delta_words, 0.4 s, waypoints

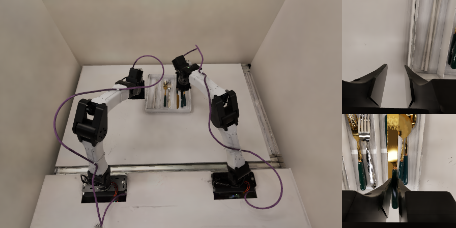R 70 847 680, -2 86 51, 100 3 -1, 11. L -175 854 632, 0 80 61, 100 -2 3, 30. Camera 954, 1 86 52, 100 -1 0

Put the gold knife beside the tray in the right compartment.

R left 6 down 39 tipaway 1 cw 1 tipright 1 close 11 L left 49 up 8 near 33 tipnear 5 cw 3 open 1
